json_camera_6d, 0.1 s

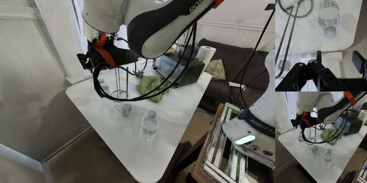R -175 -100 414, -40 37 84, -77 36 -53, 58. Camera 457, 6 -77 -63
{"arm": {"position": [-0.175, -0.100, 0.414], "rotation": [0.499, 0.856, -0.137, -0.769, 0.364, -0.526], "gripper": 0.058}}

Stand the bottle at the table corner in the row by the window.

{"arm": {"position": [-0.157, -0.087, 0.412], "rotation": [0.495, 0.857, -0.142, -0.775, 0.361, -0.519], "gripper": 0.058}}
